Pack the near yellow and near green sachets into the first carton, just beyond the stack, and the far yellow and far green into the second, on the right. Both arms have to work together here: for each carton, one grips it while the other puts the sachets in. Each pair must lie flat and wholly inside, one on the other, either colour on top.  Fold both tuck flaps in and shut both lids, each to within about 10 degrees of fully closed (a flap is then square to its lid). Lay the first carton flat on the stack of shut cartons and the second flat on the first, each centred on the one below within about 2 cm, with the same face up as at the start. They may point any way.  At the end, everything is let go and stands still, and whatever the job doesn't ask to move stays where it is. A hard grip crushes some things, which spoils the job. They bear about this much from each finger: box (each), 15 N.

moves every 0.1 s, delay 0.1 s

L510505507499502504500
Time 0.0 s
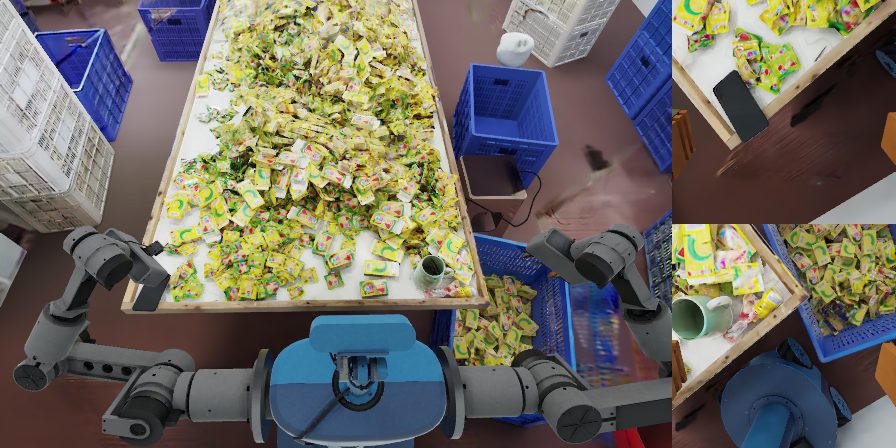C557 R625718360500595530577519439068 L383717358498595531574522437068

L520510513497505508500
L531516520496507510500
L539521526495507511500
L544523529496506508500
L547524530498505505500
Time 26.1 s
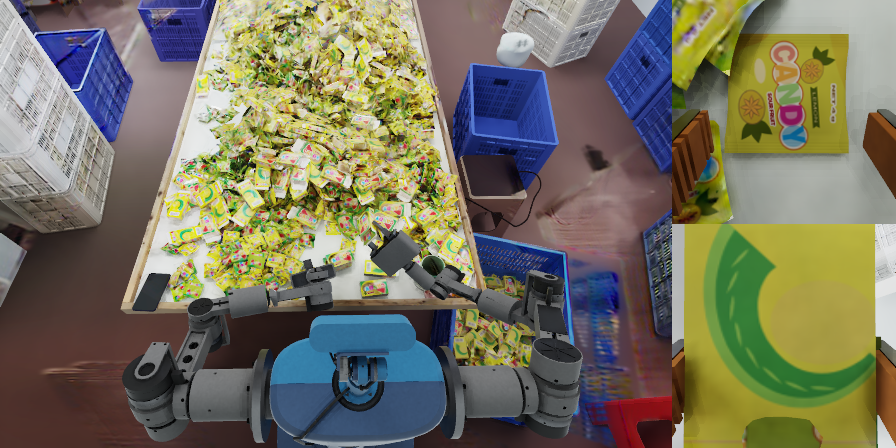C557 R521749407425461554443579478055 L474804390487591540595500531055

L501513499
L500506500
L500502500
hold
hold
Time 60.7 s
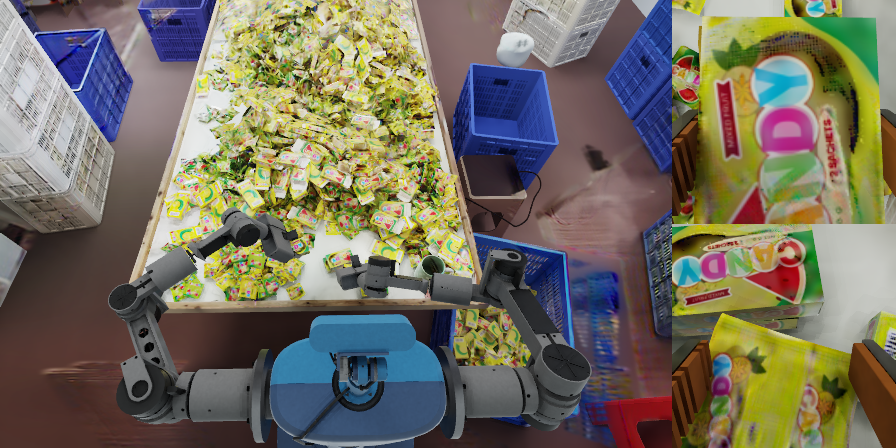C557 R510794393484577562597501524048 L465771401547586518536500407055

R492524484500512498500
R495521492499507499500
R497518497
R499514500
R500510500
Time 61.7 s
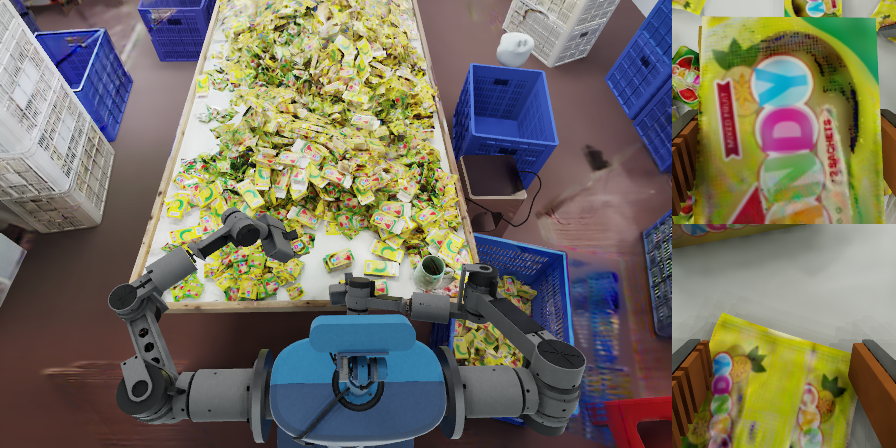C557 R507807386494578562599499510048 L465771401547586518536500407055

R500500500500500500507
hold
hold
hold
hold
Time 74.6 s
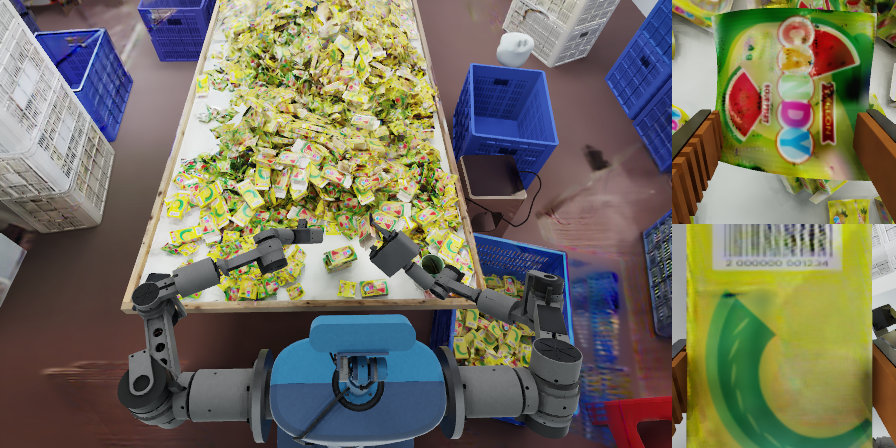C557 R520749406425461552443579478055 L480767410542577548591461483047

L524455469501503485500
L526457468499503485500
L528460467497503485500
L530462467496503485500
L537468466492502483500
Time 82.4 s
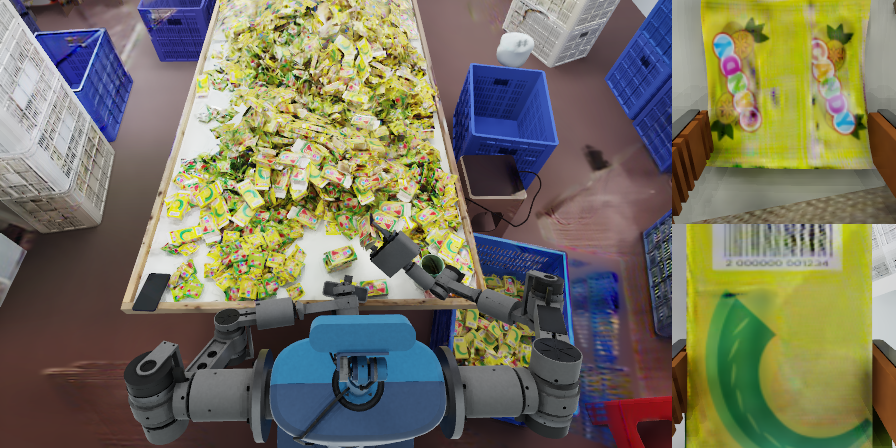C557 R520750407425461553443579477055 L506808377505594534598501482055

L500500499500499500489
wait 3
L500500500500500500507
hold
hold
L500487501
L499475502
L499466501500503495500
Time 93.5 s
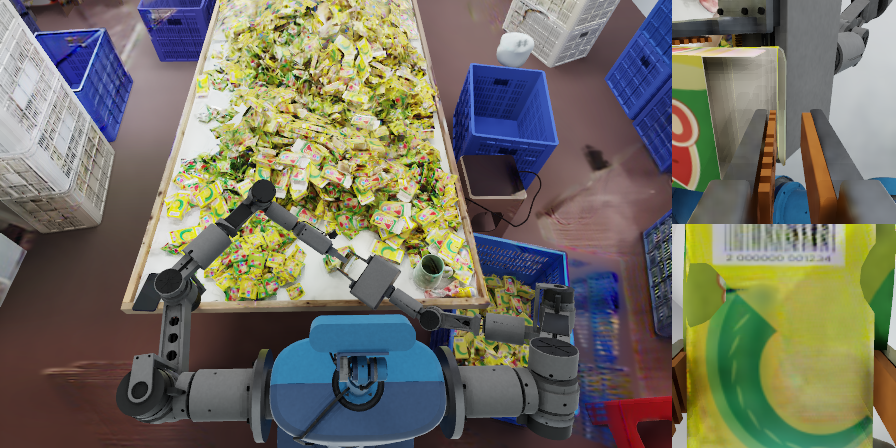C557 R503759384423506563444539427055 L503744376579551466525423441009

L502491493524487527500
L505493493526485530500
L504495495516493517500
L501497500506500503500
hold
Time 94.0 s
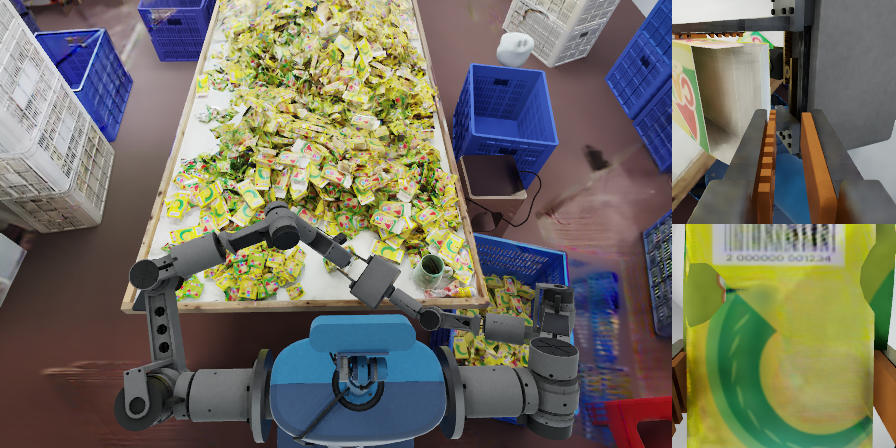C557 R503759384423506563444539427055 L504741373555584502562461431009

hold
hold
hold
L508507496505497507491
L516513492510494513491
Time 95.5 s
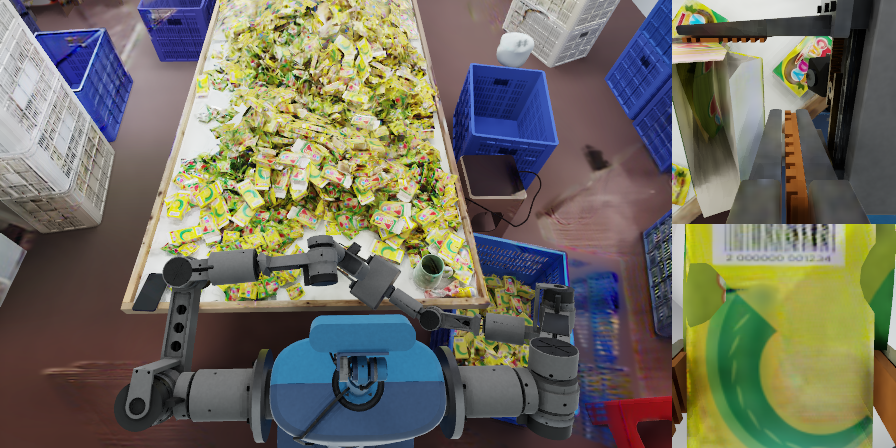C557 R503759384423506563444539427055 L509749374528592527578495437000

L494498503498502496500
L494500503494504493500
L493502505494503493500
L494503507496502494500
L496504506498501497500
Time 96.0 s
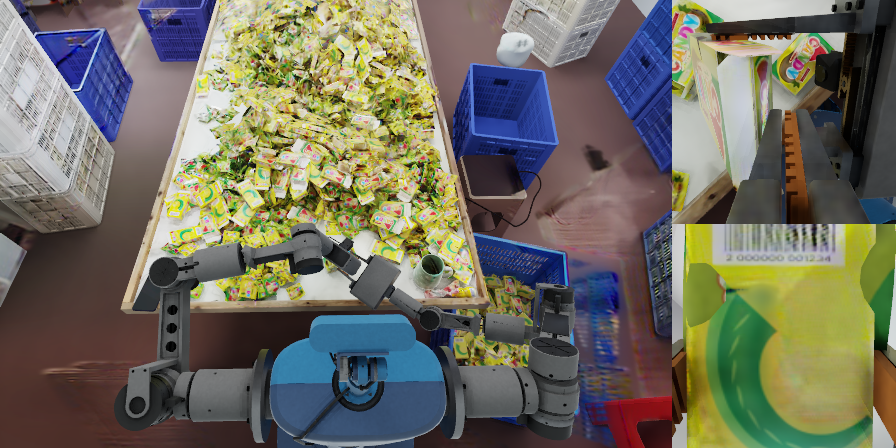C557 R503759384423506563444539427055 L505748376537591519574484434000

L498505505
L499505504
L499503502
hold
hold
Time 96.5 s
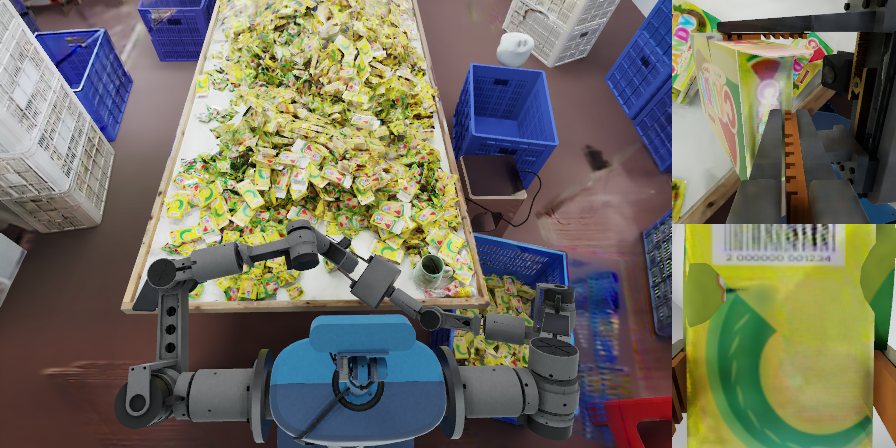C557 R503759385423506563444539427055 L505750378539590518573482434000

L500496498
L500491496
L500494498
hold
hold
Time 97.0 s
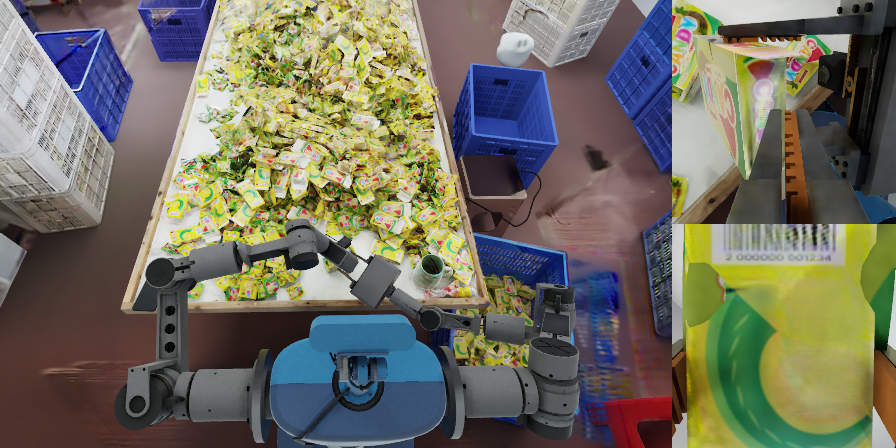C557 R503759384423506563444539427055 L505748377539590518573482434000

hold
L495489497500500501540
L490478495500500501540
L474476494500500500539
L459478493500500499520
R501500502501495494500 L448483494501499499505
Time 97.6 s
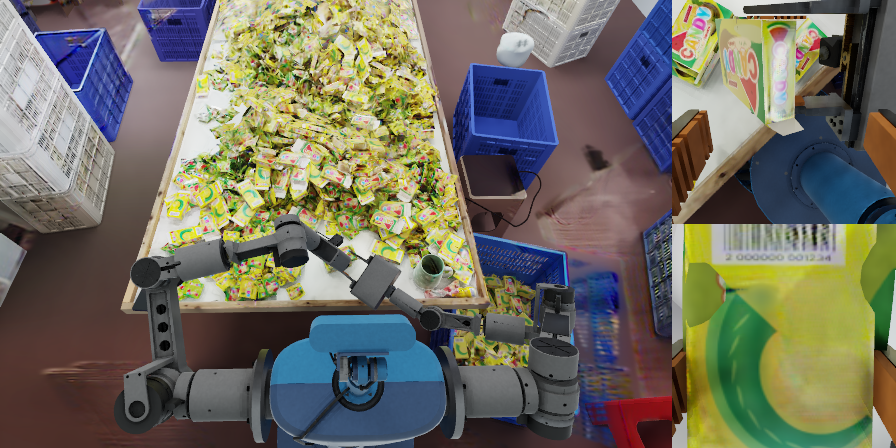C557 R503759384423506563444539427055 L494739374538591518573482434060

R501501503501489487500 L443490492
R503502506502481480500 L448492494
R504503508502475475500 L453493495
R505501510499471475500 L466494497
R504500509495469477500 L478496498
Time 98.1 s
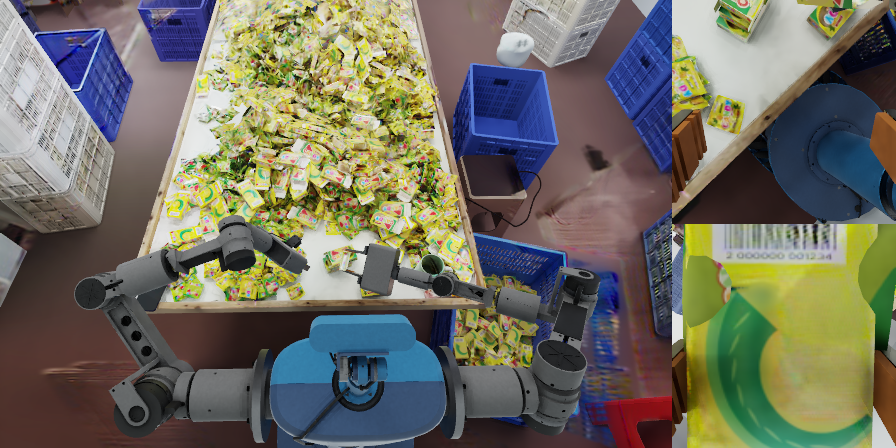C557 R505762388413538531494554416055 L468735370538590519573483434060

R502501510498471482500 L489498499
R500503514503474485500 L497499500
R496505517516478485500
R492507515528479485500
R493510515529479485500
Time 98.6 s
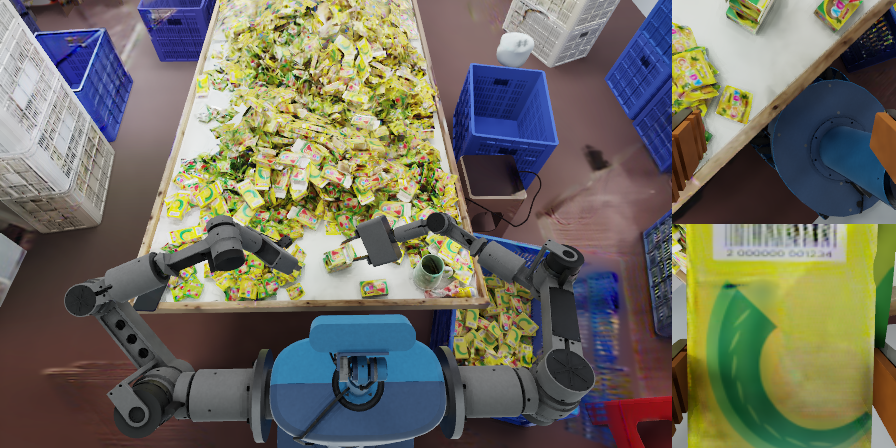C557 R505764395422562503545560433055 L466735370538590519573483434060

R494511515529479485500
R494512513528477484500
R495513512527476483500
R495514510525476483500
R496515509524475482500
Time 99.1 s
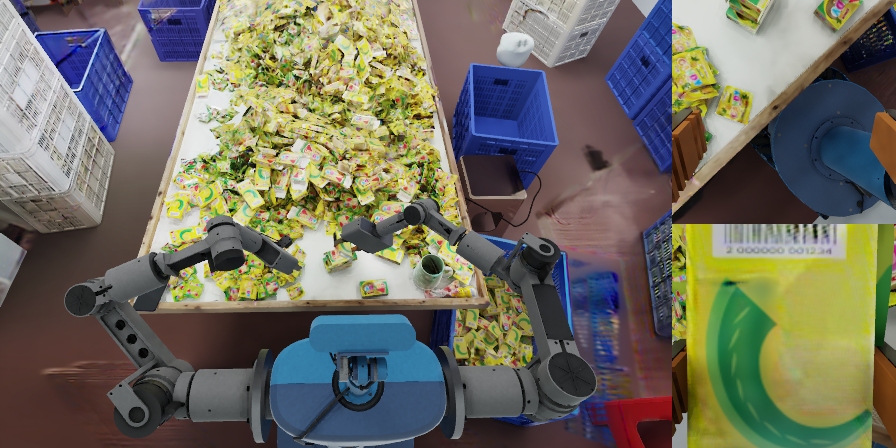C557 R502770402440579511580560498055 L466734370538590519573483434060

R497516507522474481500
R497517506521474480500
R497519504519473479500
R498521501516474478500
R498521500511481483500
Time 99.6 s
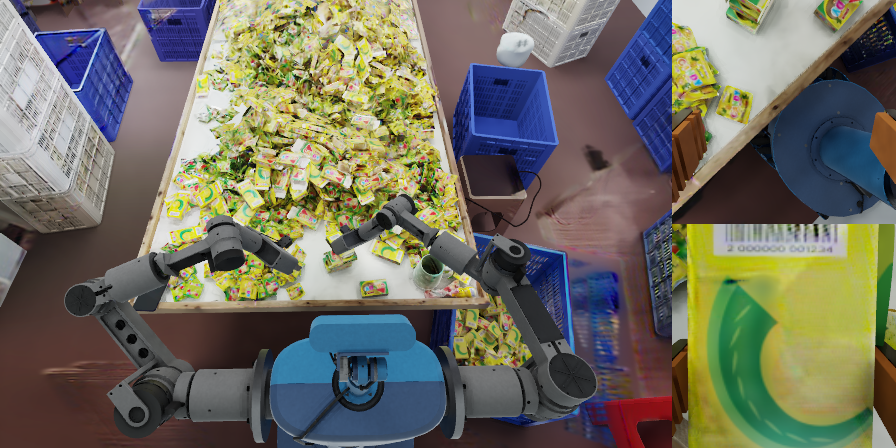C557 R501781406468592524578511562055 L466734370538590519573483434060

R498521499507487489500
R498519498503494495500
R499516499
R499511499
R500508500
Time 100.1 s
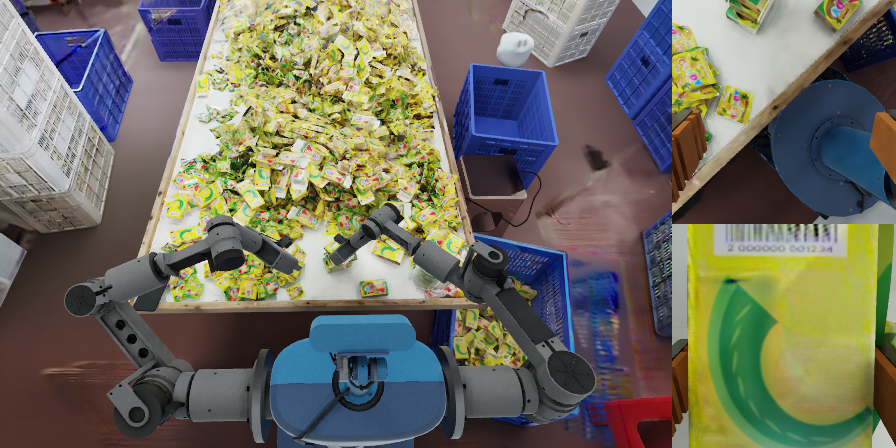C557 R501790406474593526571500571055 L466734370538590519573483434060

R500504500
hold
hold
hold
R500500500500500500511
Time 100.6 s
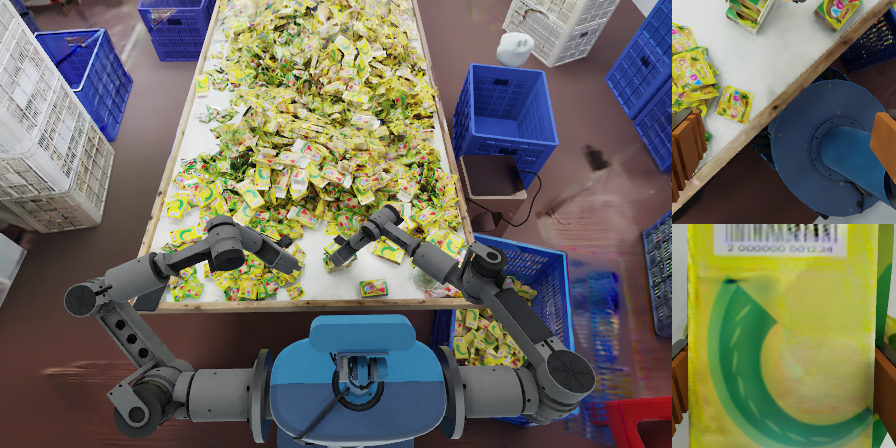C557 R501791406474593526571500571055 L466734370538590519573483434060

R500500500500500500511
hold
hold
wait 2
R502490499
R504481498
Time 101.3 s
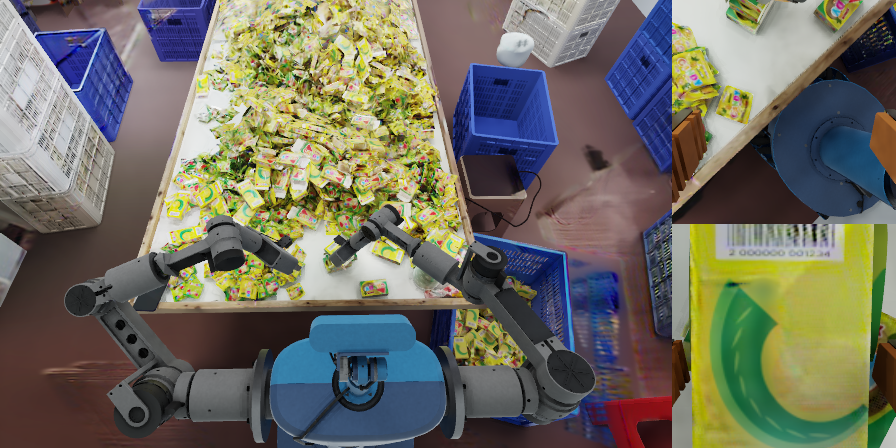C557 R501790406474593526571500571066 L466734370538590519573483434060

R506472497
R508467496
R506467495
R506469496
R505477497
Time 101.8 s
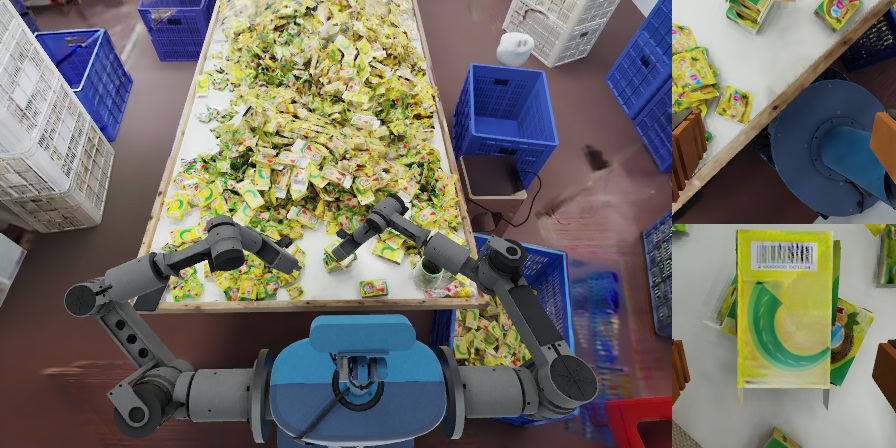C557 R504774403474593526571500571066 L466734370538590519573483434060

R503484498
R502492499
R501498500
hold
hold
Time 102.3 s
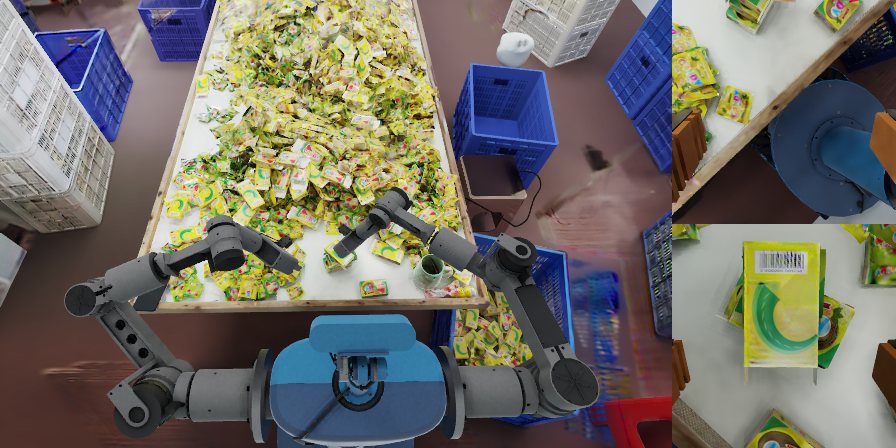C557 R505769403474593526571500571066 L466734370538590519573483434060

hold
hold
hold
hold
hold
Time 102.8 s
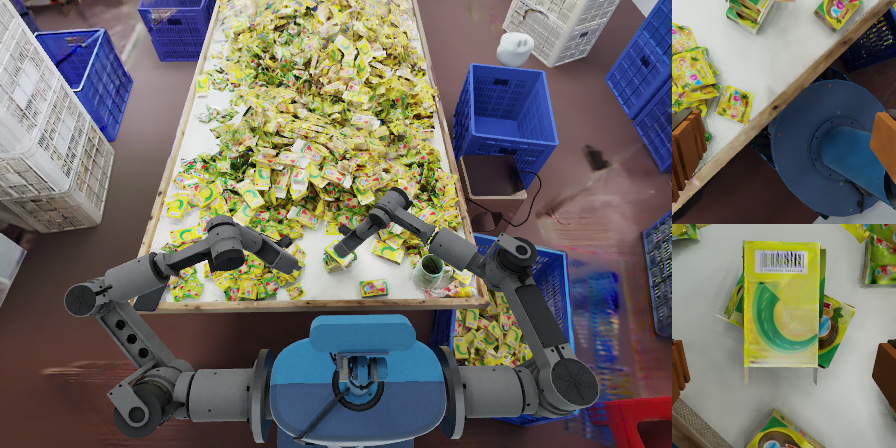C557 R505769403474593526571500571066 L466734370538590519573483434060

hold
hold
hold
hold
hold
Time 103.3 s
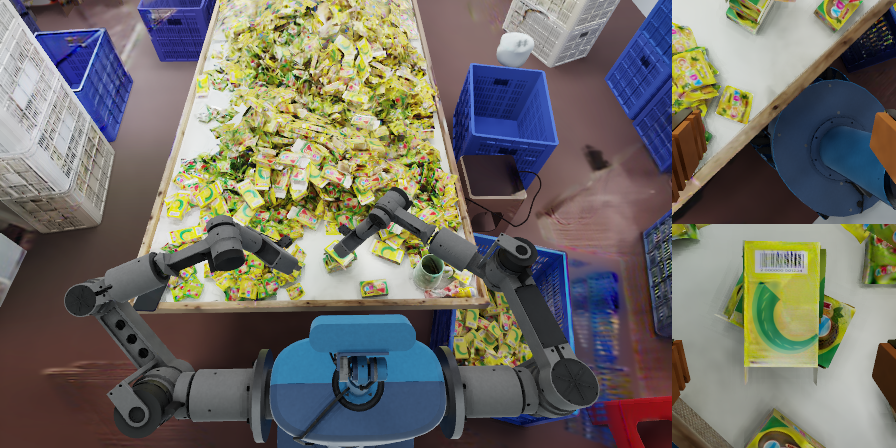C557 R505769403474593526571500571066 L466734370538590519573483434060

done
